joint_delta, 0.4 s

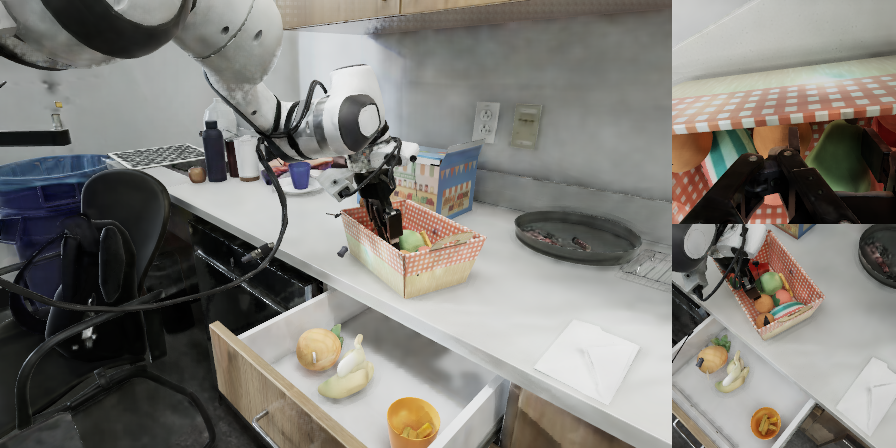R joints 16 44 -6 -80 -8 133 45, 767 127 253, 20 -12 -97, 46 89 -2, 50. Camera 170 -347 589, 64 68 -36, 72 -69 -1

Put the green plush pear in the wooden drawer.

R487583504599505505488513
